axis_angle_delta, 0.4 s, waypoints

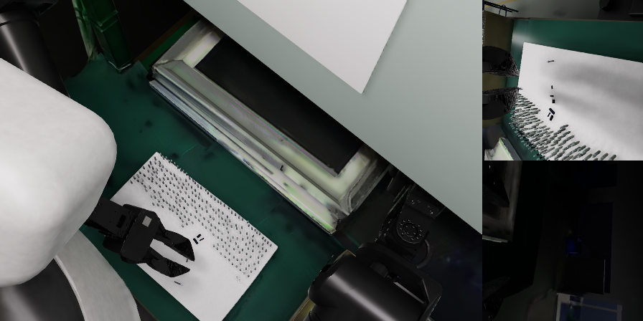R 596 -226 277, 96 15 -25, 17 -99 3, 92. L 169 -34 81, 21 -58 -79, 95 32 2, 14. Camera 135 -197 975, 26 23 -94, 67 -74 0

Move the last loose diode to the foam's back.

left position: -3.7 0.0 -2.7; rotation: -1.00 0.09 0.01 2.0; gripper: 1.4
